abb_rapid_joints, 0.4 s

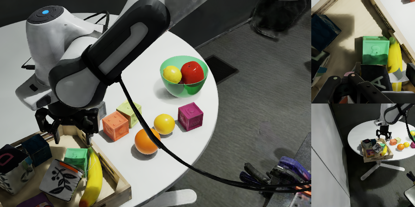R joints -9 39 22 -101 -20 137 -99, 645 124 123, 0 -1 -100, -84 -54 0, 73. Camera 121 525 824, 42 -60 -68, -82 -57 0
MoveAbsJ [-9.1,38.8,22.1,-101.5,-19.7,136.9,-99.1], vmax, fine, tool0;
g_MoveTo 72.7;

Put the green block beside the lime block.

MoveAbsJ [-9.1,40.0,22.1,-100.2,-19.7,137.0,-100.0], vmax, fine, tool0;
g_MoveTo 73.0;
